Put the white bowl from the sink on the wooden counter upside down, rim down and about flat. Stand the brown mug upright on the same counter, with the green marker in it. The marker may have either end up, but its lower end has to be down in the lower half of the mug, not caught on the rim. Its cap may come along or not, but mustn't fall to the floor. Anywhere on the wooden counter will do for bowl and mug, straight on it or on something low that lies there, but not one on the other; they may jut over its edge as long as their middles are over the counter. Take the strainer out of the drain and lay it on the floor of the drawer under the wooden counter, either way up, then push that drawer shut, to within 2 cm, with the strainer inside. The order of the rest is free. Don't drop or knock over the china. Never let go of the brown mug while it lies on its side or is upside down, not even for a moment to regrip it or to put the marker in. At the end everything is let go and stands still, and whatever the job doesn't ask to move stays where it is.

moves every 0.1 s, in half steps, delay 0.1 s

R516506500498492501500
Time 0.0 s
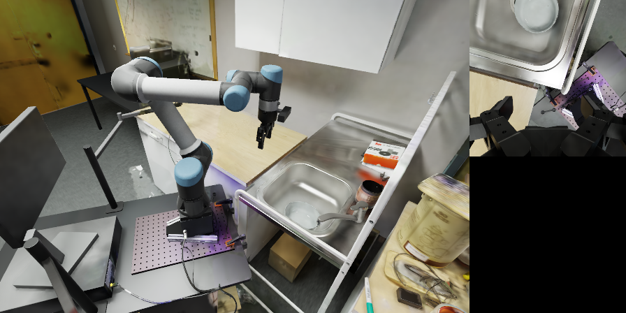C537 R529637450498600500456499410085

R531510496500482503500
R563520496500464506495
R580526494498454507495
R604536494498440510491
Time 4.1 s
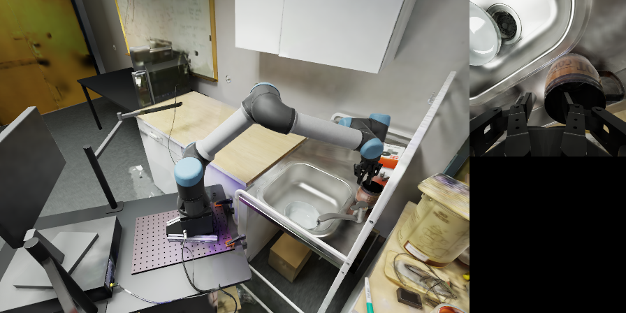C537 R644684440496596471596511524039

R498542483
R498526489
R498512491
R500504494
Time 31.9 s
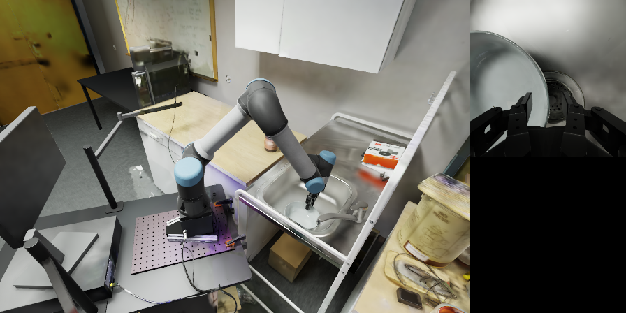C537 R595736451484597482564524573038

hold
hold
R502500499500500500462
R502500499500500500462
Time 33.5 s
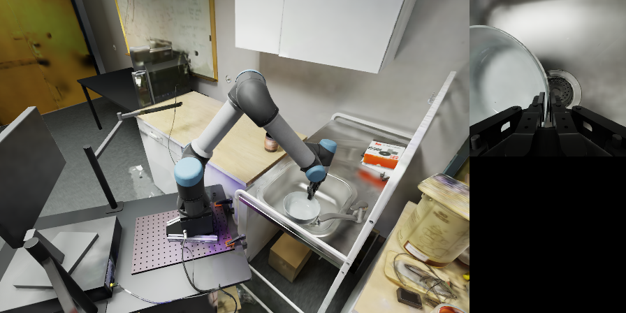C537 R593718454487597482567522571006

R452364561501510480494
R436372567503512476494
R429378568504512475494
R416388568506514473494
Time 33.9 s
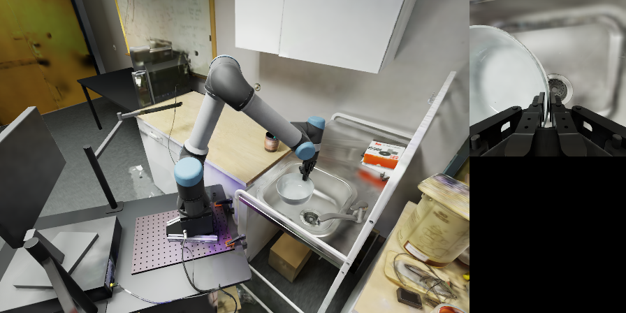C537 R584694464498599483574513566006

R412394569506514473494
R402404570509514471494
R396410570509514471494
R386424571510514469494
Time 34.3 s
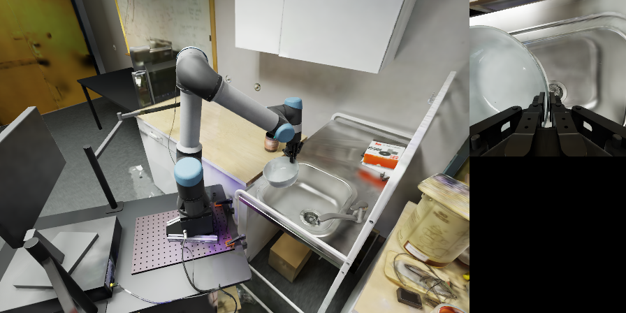C537 R567676476513598487580498560006

R383430573508514469494
R379444574509512468494
R378448573509512468494
R374458571511510467494
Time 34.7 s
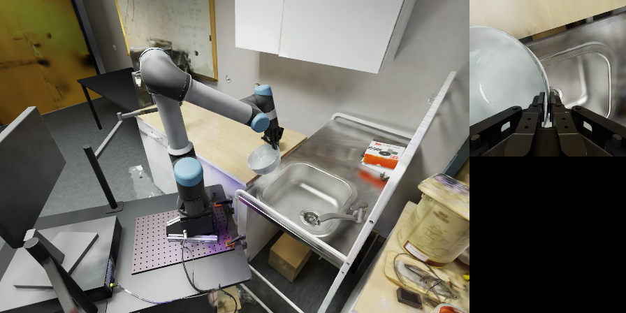C537 R546665489530595490583479552006

R372460570509510465494
R369464569512508463494
R368464568514508461494
R367464566520504459494
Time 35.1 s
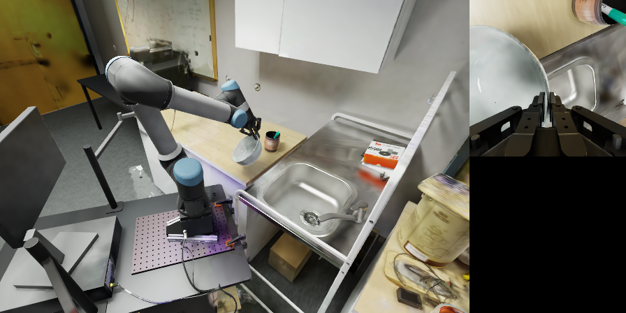C537 R523659501549587493579458545006

R365462565521504457494
R364462558527502455494
R362462555530502455494
R361470548534500454494
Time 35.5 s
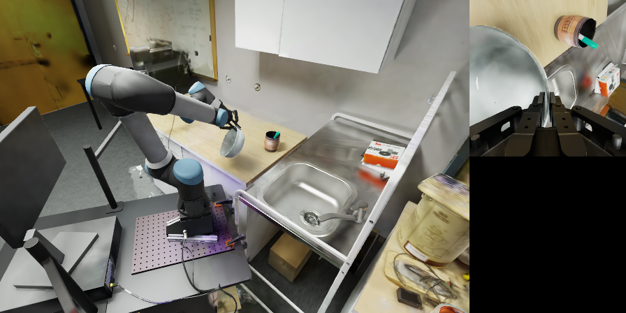C537 R499653512571571502566433535006

R361476545536498453494
R364488542536494453494
R367494542534492451494
R370506543532488451494
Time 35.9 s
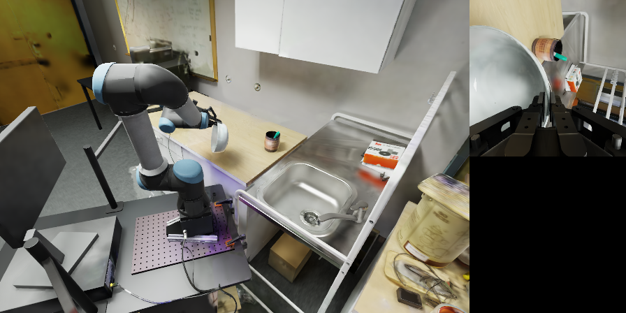C537 R475649520588545516542411519006

R371514544530484450494
R374518544527480449494
R376516547529478451494
R382512545531476454494
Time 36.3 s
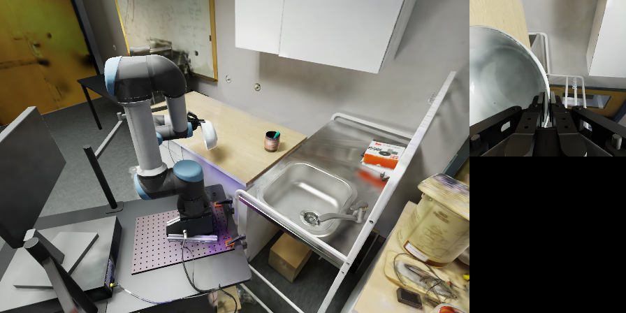C537 R452652528595511530510401505006

R388510545533474455494
R394510543534474457494
R395510544535476458494
R402512543537476460494
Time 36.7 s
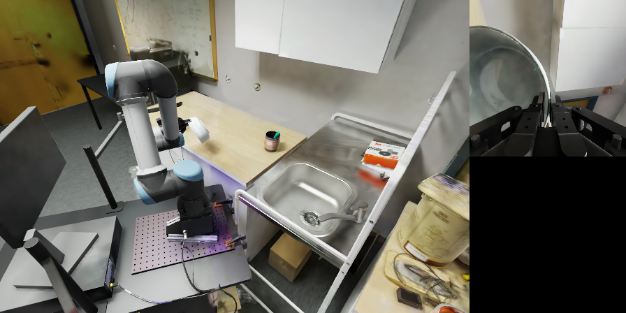C537 R433654535587478543483403485006

R405514543537478460494
R417520541537480457494
R422524542537482457494
R438534541537484454494
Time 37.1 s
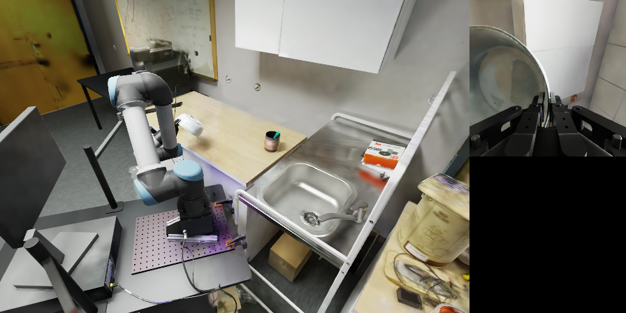C537 R417658543571446545462416461006

R446540542537486454494
R454562535536488453494
R454574530534488454494
R459602520531490454494
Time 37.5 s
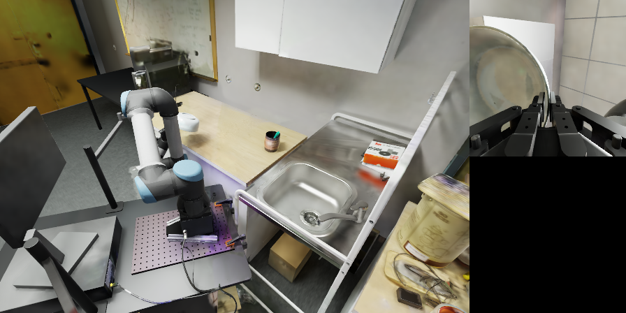C537 R407667550548420536445441440006

R462618515529490454494
R474620507522492462494
R484606503517494471494
R497574500512496484494
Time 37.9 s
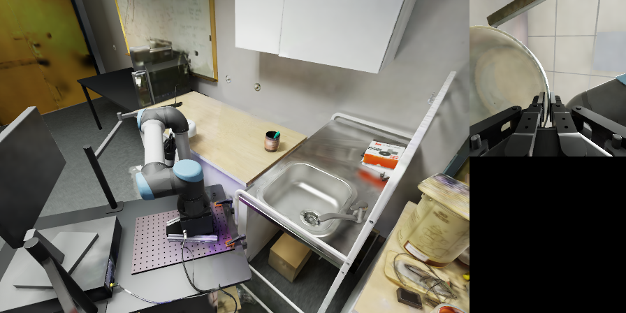C537 R401685553524406525437466430006

R502552499509498492494
R502522499
R500508500
hold
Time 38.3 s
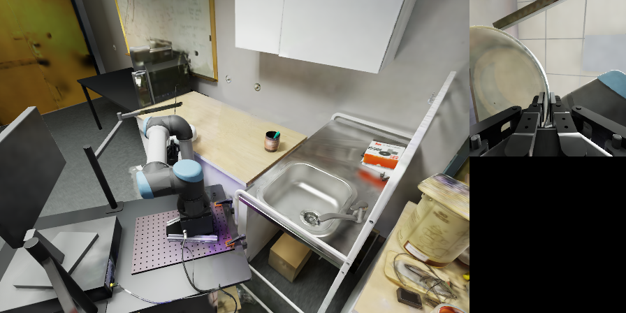C537 R401696553517403520436474428006

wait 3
R502514499
R502528499
R502536499
R502532499
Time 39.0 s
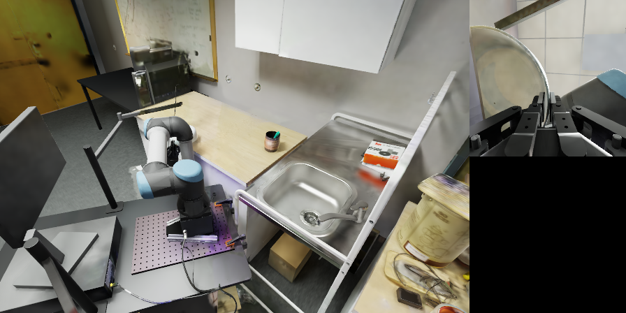C537 R401699553517403519436475427006

R502526499
R502522499
R500514500
R500508500
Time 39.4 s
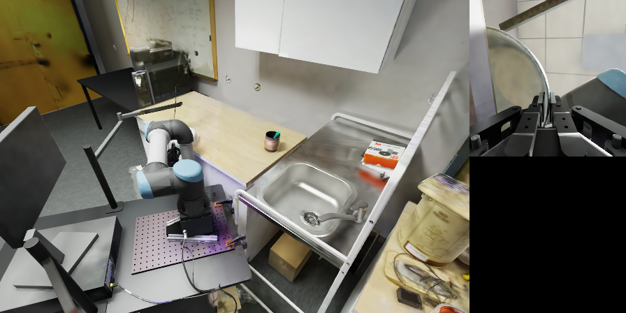C537 R401703553517403519436475427006

hold
hold
R499502498499500498528
R500502500499500498528
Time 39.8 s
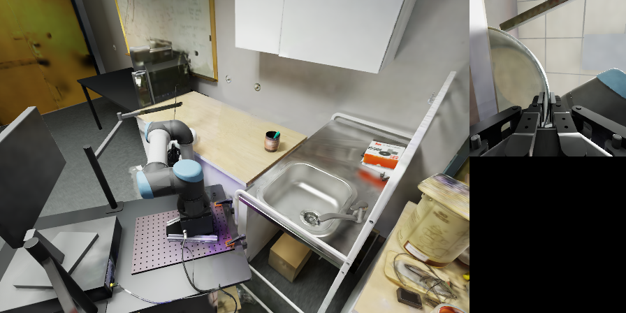C537 R401703553517403519436475427006

R500502500500500500528
R501500502500500500516
R500500500
hold
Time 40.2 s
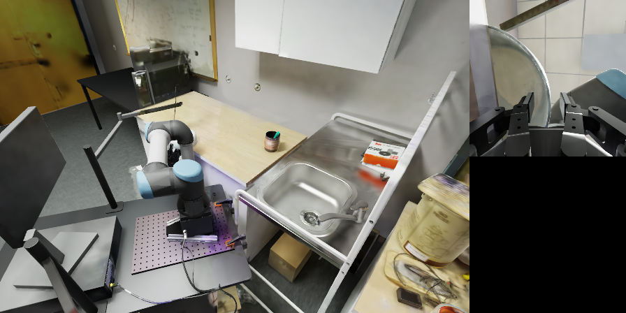C537 R401704553517403519436475427034

hold
hold
R495518497
R490538495
R464562492492502512500
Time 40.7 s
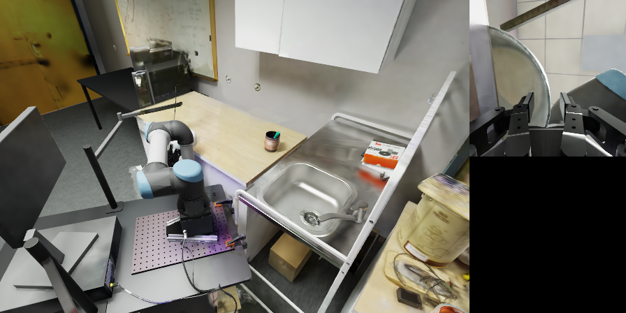C537 R401705552516403519436475427034

R440570492486504526500
R398536496468506542500
R377496502454504548500
R377472515444508552500
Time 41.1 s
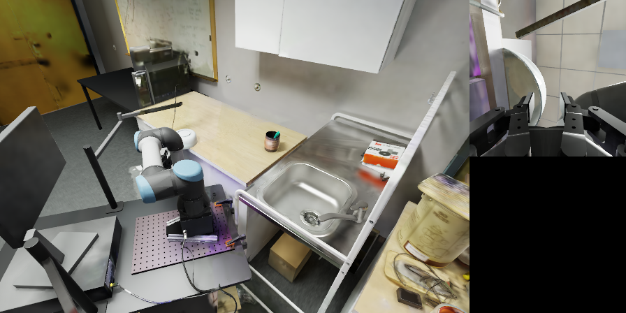C537 R392715552530408526439461432034

R396476527446512550500
R423492552446514550500
R435502568448514553500
R444514594450512555500
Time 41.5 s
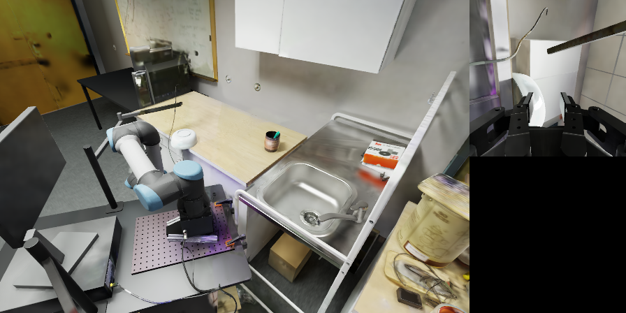C537 R371711558561441553457419460034

R445516610451510556500
R439518628454500557500
R432516634455494558500
R425516624463484551500
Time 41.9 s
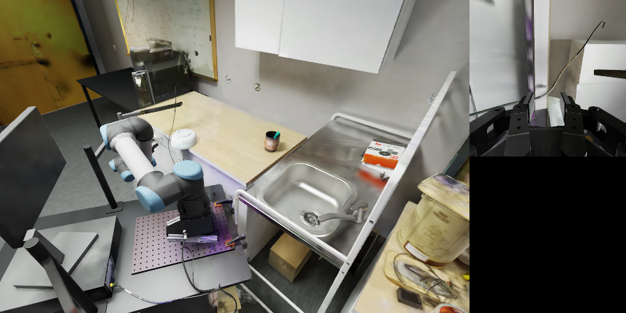C537 R363715575577479560484402487034

R445508583475486532500
R438512581478480530500
R422520590477470531500
R395530611472458538500
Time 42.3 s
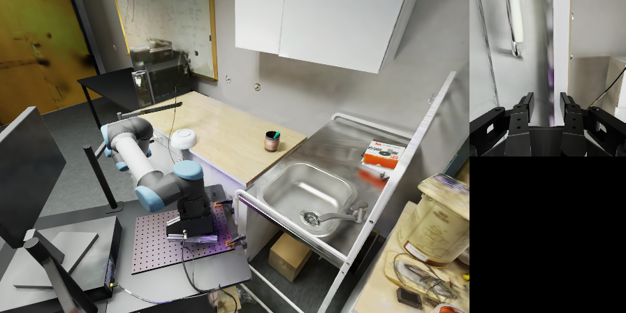C537 R349719595570514570512401508034

R402528591483454529500
R414528575487456522500
R440524550495468512500
R458520534497476508500
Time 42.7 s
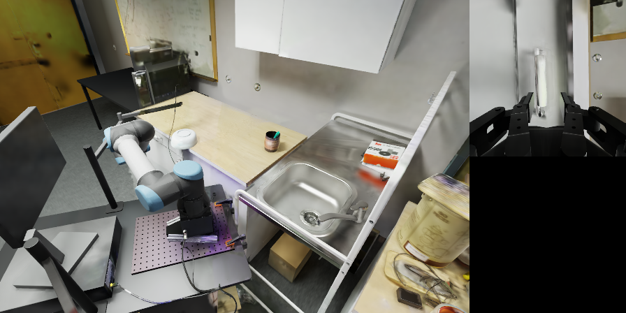C537 R334723610547533582524406524034

R483512515500490503500
R494506505
hold
hold
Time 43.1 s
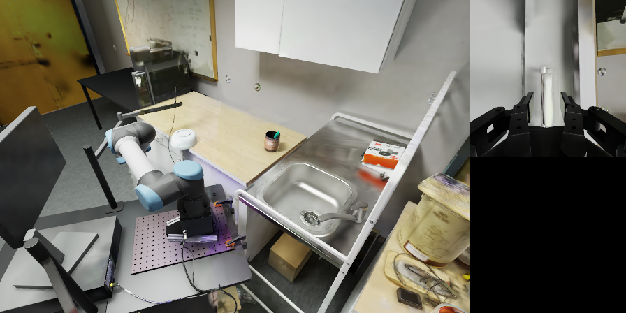C537 R328725614537535586525407528034

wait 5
R515506502501496502500
R531510505503494503500
R553514506503490503500
R562512507504488505500
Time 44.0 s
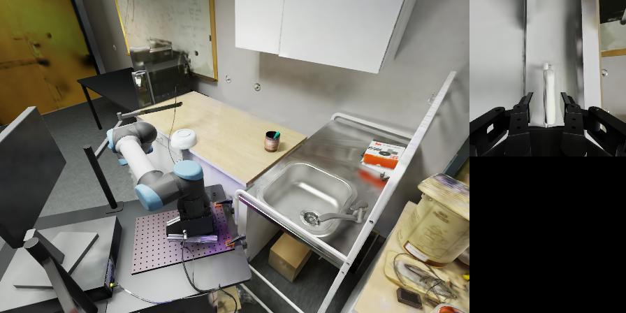C537 R332727614535535587525407527034

R557510511503488503500
R544506517503490503500
R527502524
R518502527
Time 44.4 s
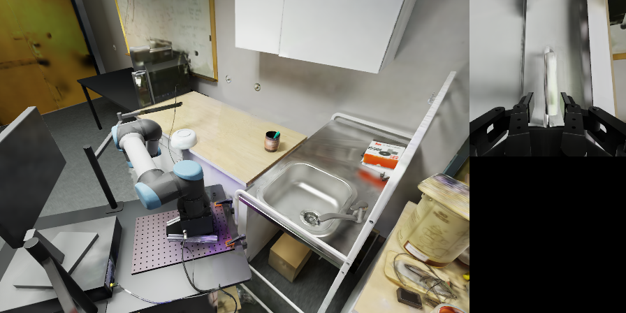C537 R341730616528535589525407528034

R511504528
R511506528
R508508525
R507508523
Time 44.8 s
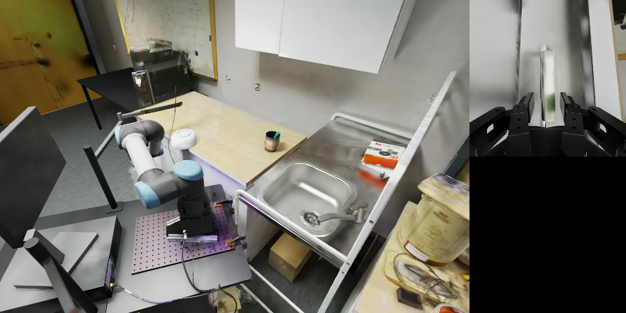C537 R343731621528534590525407528034

R505506514
R504502507
hold
hold
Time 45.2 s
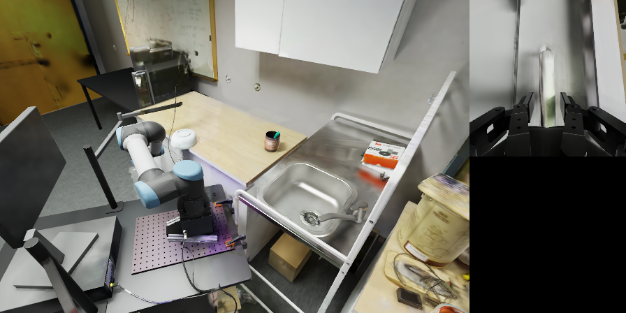C537 R344732623528534590525407528034

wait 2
R501500502500500500490
R501500502500500500490
R500500500500500500491
hold
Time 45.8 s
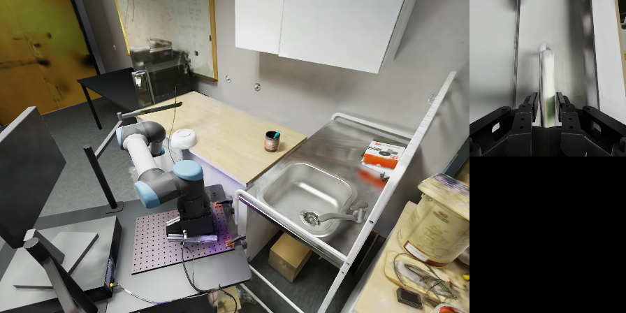C537 R344732623528534590525407528024

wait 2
R496508495
R492514491501498502500
R485514486
R481514482501494502500
R472514471500494500500
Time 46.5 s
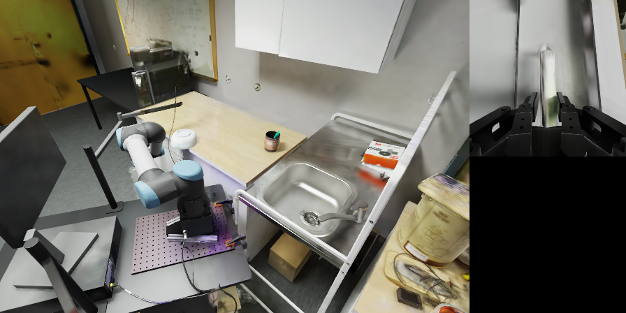C537 R343733622527533590526407526024

R467514465498490501500
R458514455498490501500
R452514449500488503500
R447514443501488502500
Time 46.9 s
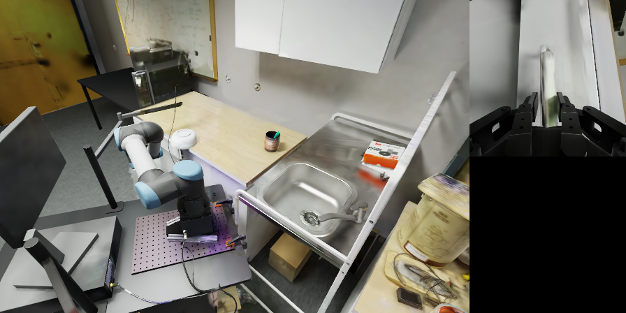C537 R338733617523532592526407526024

R444514440501486502500
R443514438501486502500
R440514438500486503500
R440516438500486503500
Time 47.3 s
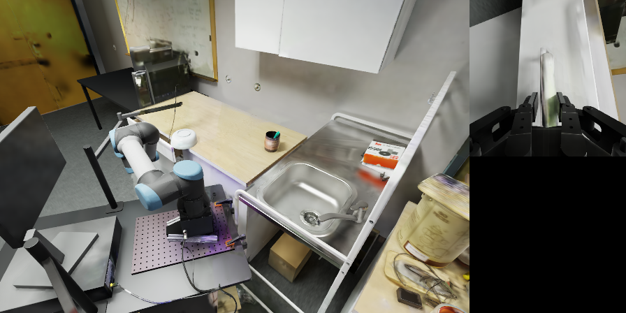C537 R330732608515530594526407526024

R440516438498484501500
R442514437501484502500
R442514437498484501500
R446516441500486503500
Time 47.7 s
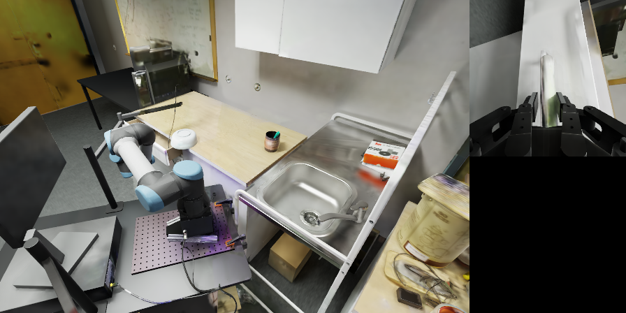C537 R321732599507529596526407526024

R450516446498488501500
R458516455500490500500
R463516458500490500500
R472516468500492500500
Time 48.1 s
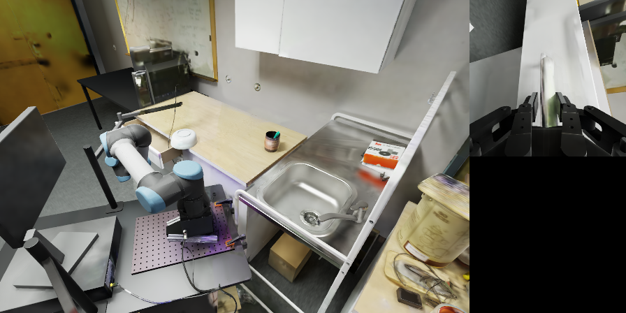C537 R313732591501527596526407526024

R478516474497494500500
R485512483
R491508487
R494504490
